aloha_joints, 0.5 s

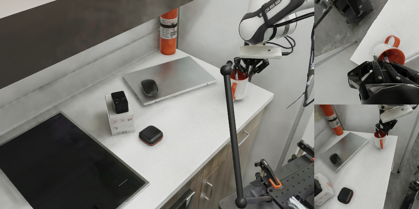R joints 2 9 -10 -133 -1 140 31, 510 -74 110, -3 -3 -100, 62 78 -4, 5. Camera -166 723 812, 66 -38 -65, -50 -87 0
[0.041, 0.154, -0.177, -2.320, -0.010, 2.448, 0.533, 0.06]

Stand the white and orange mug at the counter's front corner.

[-0.009, 0.127, -0.247, -2.358, 0.031, 2.475, 0.745, 0.00]
